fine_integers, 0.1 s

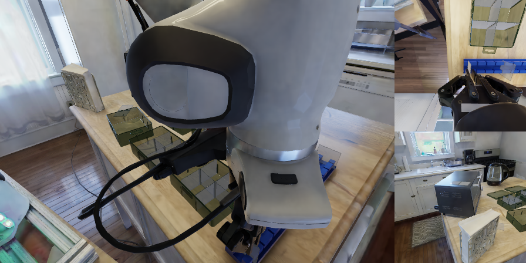R 201 -527 55, 0 0 -100, 95 -30 0, 14. Camera 9 -560 384, 71 45 -54, 52 -85 -4
20062,-52720,5499,-25275,-18609,55,1381

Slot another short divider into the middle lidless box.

20133,-52487,5494,-25306,-18611,12,1296
